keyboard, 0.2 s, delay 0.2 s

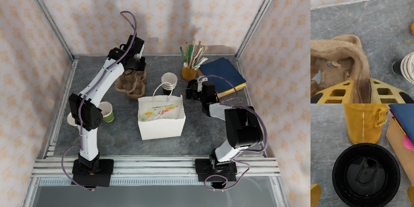R 230 886 592, -11 56 82, 99 -1 14, 93. L -88 726 632, 16 81 57, 98 -4 -21, 11. Camera 970, -1 87 49, 100 1 0

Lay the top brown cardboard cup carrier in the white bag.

R> f1 w2 L> r21 s18 i4 e5 l2 x4
